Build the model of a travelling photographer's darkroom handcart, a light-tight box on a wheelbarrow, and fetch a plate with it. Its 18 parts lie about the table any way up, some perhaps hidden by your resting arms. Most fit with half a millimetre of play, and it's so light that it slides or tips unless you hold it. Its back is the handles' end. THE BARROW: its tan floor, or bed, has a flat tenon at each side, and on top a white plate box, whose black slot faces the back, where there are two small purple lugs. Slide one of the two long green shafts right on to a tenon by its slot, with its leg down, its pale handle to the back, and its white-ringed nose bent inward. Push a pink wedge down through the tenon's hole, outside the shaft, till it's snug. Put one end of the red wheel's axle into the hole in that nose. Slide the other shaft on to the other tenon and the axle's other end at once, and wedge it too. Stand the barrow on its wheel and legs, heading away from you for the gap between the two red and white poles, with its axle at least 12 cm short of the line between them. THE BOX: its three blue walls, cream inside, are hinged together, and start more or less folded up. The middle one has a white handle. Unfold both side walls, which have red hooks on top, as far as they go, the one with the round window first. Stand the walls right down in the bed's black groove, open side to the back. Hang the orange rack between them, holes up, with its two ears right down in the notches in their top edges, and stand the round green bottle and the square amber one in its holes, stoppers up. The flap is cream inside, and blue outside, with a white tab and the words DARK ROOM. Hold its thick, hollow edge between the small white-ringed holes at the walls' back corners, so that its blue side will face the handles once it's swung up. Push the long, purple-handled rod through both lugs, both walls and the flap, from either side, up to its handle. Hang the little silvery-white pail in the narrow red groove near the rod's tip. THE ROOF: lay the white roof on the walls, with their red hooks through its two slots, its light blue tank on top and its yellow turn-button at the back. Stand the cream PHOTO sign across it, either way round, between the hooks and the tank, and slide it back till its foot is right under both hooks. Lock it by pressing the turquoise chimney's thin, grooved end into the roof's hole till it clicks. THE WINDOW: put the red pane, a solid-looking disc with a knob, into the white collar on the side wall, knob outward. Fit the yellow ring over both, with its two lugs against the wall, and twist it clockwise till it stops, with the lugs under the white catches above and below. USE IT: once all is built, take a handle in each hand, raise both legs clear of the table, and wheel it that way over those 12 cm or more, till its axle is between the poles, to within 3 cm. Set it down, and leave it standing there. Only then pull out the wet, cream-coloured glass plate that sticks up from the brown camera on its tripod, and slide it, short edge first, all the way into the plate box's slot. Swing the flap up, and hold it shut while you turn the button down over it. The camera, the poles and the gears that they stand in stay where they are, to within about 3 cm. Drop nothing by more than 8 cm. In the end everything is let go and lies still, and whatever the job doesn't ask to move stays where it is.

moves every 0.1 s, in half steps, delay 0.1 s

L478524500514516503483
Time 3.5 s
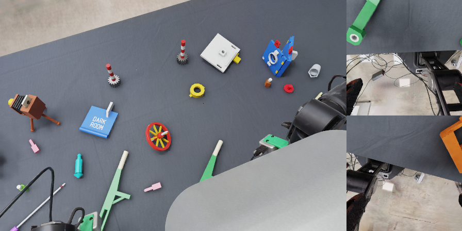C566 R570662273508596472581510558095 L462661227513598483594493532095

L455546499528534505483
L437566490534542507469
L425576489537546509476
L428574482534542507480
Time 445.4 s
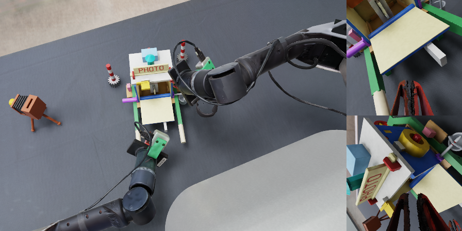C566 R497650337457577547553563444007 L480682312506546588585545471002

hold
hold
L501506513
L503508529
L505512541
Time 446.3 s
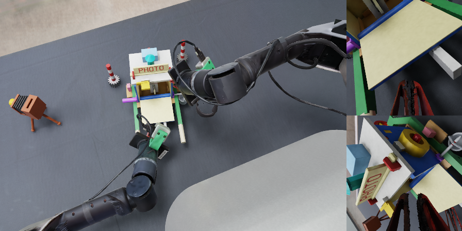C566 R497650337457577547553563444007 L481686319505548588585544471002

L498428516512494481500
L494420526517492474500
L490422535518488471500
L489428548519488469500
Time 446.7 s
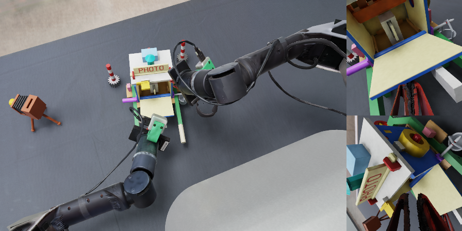C566 R497650337457577547553563444007 L481675323508541591593530478002

L493430555522488466500
L490442563522488468500
L493452564518490471500
R492516503497500501500 L495466554515494480500
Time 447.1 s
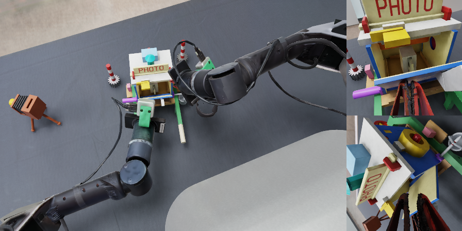C566 R497650337457577547553563444007 L479664332507527596599508490002

R483532510496498500500 L498474542511496489500
R480538511 L500486526506498496500
R482534512497498501500 L501488518
R485524509 L502490512
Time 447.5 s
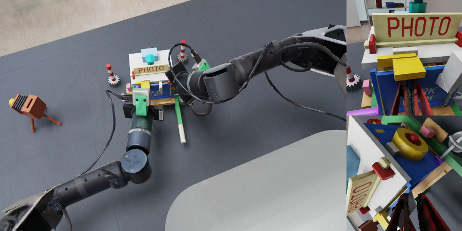C566 R495655339458579545554562443007 L478661339506522597600500494002

R490518509 L501490507
R491510505 L502490505
R493504501 L502490505
R495500502 L502490505
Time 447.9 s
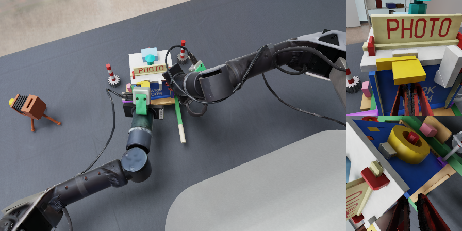C566 R493659340458579544555561443007 L478661340506522597600500494002

R497498503 L500492504
L501494503
hold
hold
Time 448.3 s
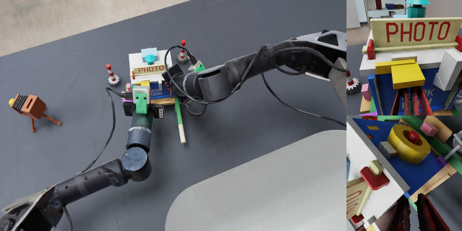C566 R493659340457579544555561443007 L478660340506521598600501494002

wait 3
L497506480498500495500
L495514459496498490500
L491540447486496471506
L489568442477492454506
L496560447478490443508
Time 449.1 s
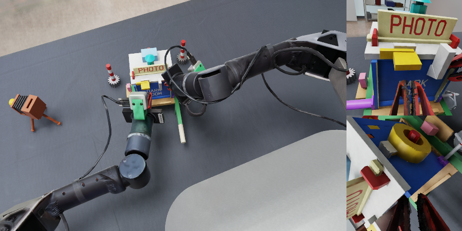C566 R493659340457579544554561443007 L479661336508522597599490494004

L508542454479492433506
L518502471486492432509
L518472483493490432506
L521450496500488431508
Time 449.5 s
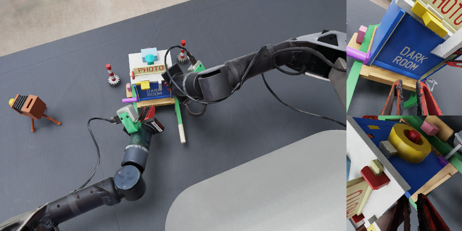C566 R493659340457579544554561443007 L480668328514529595584446505014

L518440503505486433505
L502446512511482435500
L490458513513478436500
L482478512515478441500
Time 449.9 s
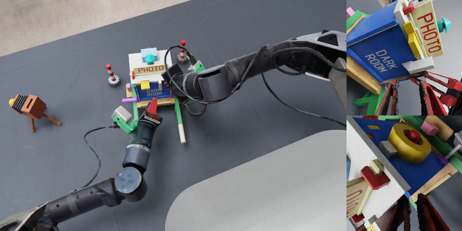C566 R493659340457579544554561443007 L483658328517518597544411509021

L477492510517478447500
L478510502511482461500
L484516498506486474500
L490512498503492486500
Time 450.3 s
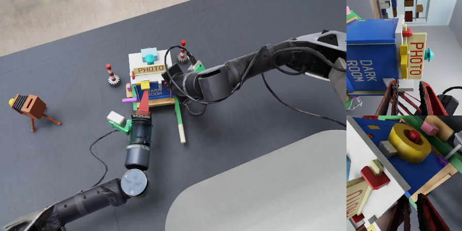C566 R493659340457579544554561443007 L479653331505501600504400501021

L497510497
L499506497
L499506497
L499506497
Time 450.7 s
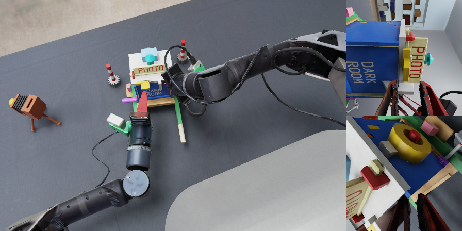C566 R493659340457579544554561443007 L478653331503499600501400499021

L499506497
L499504497
hold
hold
hold
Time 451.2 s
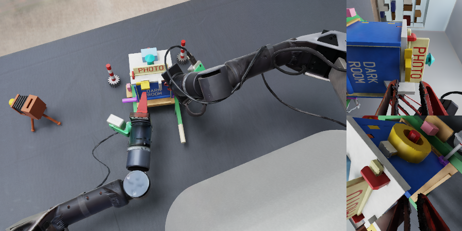C566 R493659340457579544554561443007 L478654331503500600501400500021

L500500515
L498498532499502497500
L500494537501502498496
L500490537
L504494527
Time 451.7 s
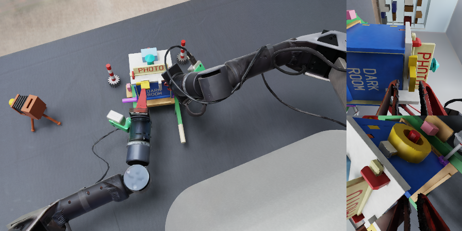C566 R493659340457579544554561443007 L477655335502500600500400500019

L505496519
R500502500 L503496510
R502502501498500499500 L502496505
L501496503500500500488
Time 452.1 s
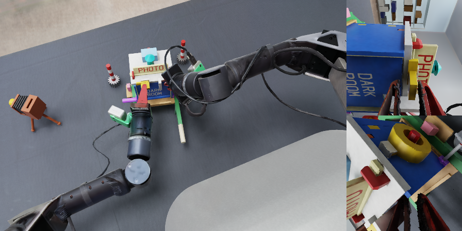C566 R493659340457579544554562443007 L477655338502500600500400500018

L501496503500502500488
L501498503
hold
hold
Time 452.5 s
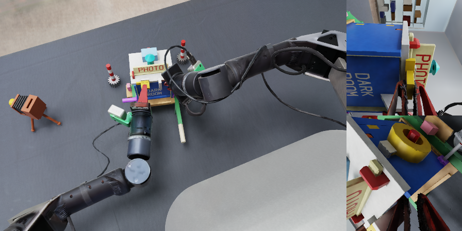C566 R493659340457579544554561443007 L478654338503499600500400499007

hold
L500502500500500483500
L501504498503500467500
L500502500506498457500
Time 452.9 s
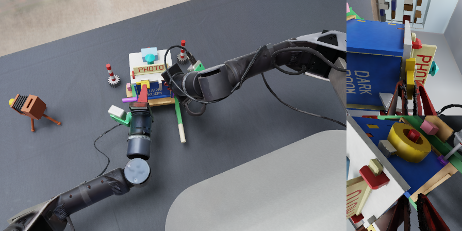C566 R493659340457579544554561443007 L478654338503499600490400499007

L498500499509498452500
L501500498509498450500
L501500498509498450500
L501500498510498448500
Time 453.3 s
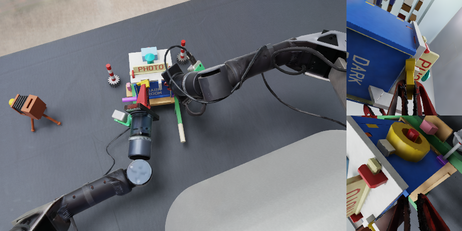C566 R493659340457579544554561443007 L477654338502493600455411495007

L501500498510500448500
L501500498508500449500
L501500498508498449500
L503498499509498450500
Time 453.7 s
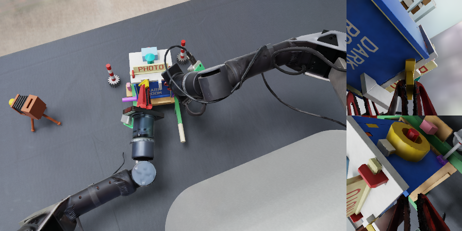C566 R493659340457579544554561443007 L477654339498488599424436490007

L503500497510498448500
L501498498510498448500
L501498498508498449500
L501498498509498452500
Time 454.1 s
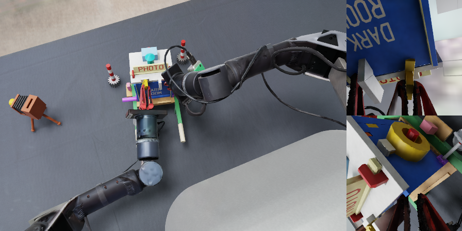C566 R493659340457579544554561443007 L477654338492484598405471487007

L501496498510498454500
L501498498506498468500
L501498498505498478500
L501498498503498488500
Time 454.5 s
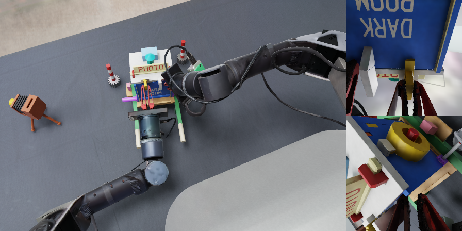C566 R493659340457579544554561443007 L477654338487483598401500486007

L503496499
L503496497
L503496497
L501496496
L501496496
L501498498
hold
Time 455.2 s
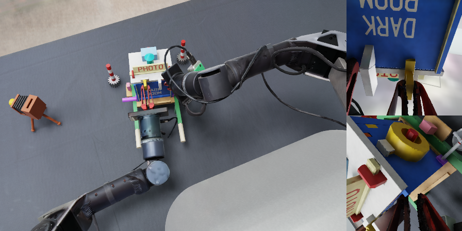C566 R493659340457579544554561443007 L477654338485483597401503486007

hold
hold
hold
L500500500500500500512
L500500500500500500512
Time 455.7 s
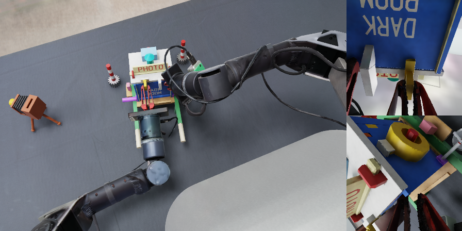C566 R493659340457579544554561443007 L477654338485483597401503485008

L500500500499500502508
hold
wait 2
R508484490 L501502481
R516466483 L504504463
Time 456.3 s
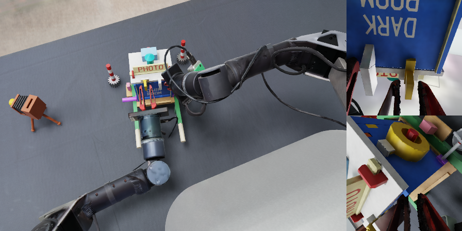C566 R493659340457579544554561443007 L477654338485483597401504485018

R523456479 L506510448
R526450484 L501516444
R522462487 L501512455
R516472492 L500510468
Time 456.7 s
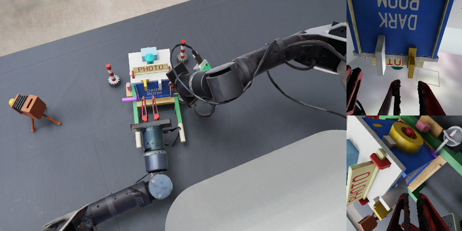C566 R496652336457579543555561443007 L480655329485483597401504486018

R509486495 L498504484
R504494500 L499502493
hold
hold
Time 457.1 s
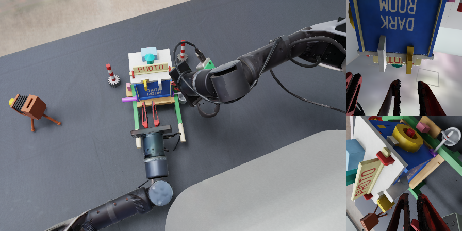C566 R498649335457579544555561443007 L480656326485483598401504486018

hold
R514494497500500500523 L498494488501500503520
R524492494500500500523 L499488482501500503520
R529490497502502501513 L498486478500500500511
R529490499 L499486480
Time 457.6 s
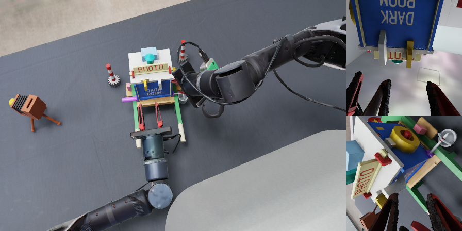C566 R500649334457579543555561443028 L480654324486483597401503486037

R529490497500500500522 L499486480500500500520
R529488497500500500522 L500486478500500500519
R529488497500500500512 L500486478500500500510
R527490496 L499488480
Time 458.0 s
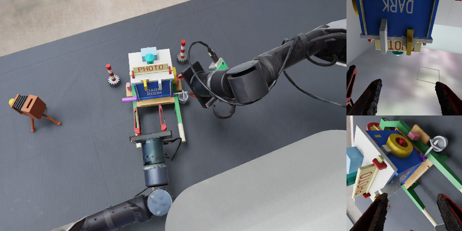C566 R506647333457579543555561443049 L480651320486483597401503486056

R525490497 L499488482
R523490496 L500488483
R515494500 L500492489
R513496499500502500523 L499494491500500500520
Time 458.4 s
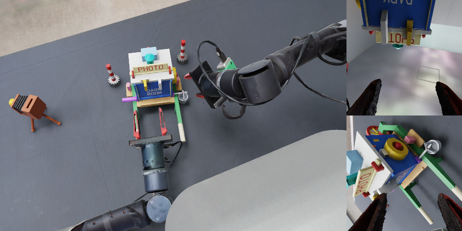C566 R510645332457579543555561443050 L480649317486482597401503486056

R514494497500502500523 L498494488500500500520
R517494496500500500512 L499492487500500500510
R516494498 L500494489
R513494499 L499494491
